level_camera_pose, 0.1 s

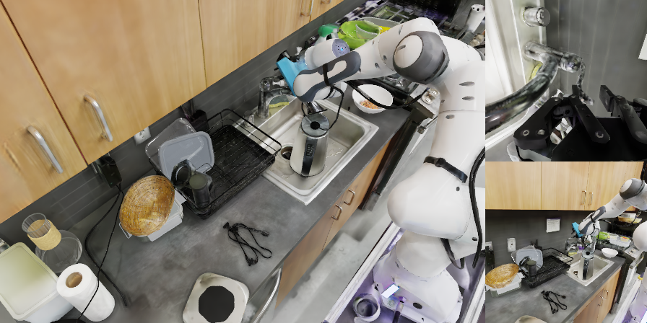R 147 801 1144, -45 67 60, -51 -74 44, 38. Camera 1052, 0 76 65, 100 0 0
R537700536455567560449426544038

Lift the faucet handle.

R534695539456566561449426544038
